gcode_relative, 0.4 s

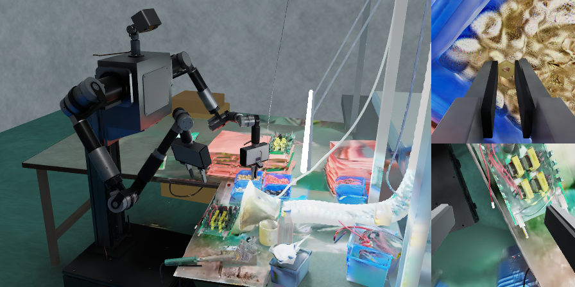R 359 -190 220, 11 29 -95, 94 -33 1, 58. L 469 260 47, 0 0 -100, -55 -84 0, 10. Camera 960 -1611 924, -33 88 -34, 94 35 0

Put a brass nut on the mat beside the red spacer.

T1 G91 G1 X0.0 Y0.0 Z0.0 A0.0 B0.0 C0.0 S58.2
T2 G91 G1 X0.0 Y0.0 Z0.0 A0.0 B0.0 C0.0 S0.0
